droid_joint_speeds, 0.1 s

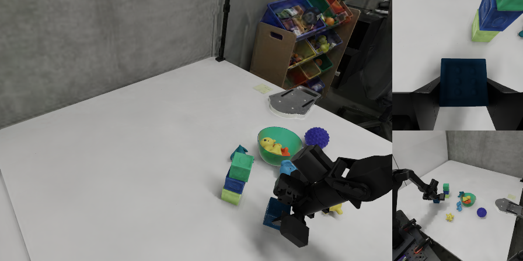R joints 8 122 59 2 -8 -17, 429 84 88, 45 20 -87, 44 -90 2, 46. Camera 299 490 675, 57 -51 -65, -65 -76 2

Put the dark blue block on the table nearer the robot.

[0.01, 0.24, -0.04, 0.26, -0.04, 0.01, 0.52]
